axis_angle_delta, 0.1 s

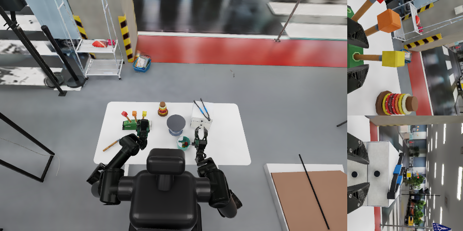R 525 -253 136, 99 -13 -1, -13 -99 0, 35. L 567 196 147, 89 14 -43, 5 -98 -21, 31. Camera -169 -22 1339, 55 -1 -83, 1 -100 2

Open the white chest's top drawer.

right position: 0.7 -0.1 0.0; gripper: 3.6
left position: 0.0 0.0 0.0; rotation: -0.68 0.38 -0.63 0.1; gripper: 3.2
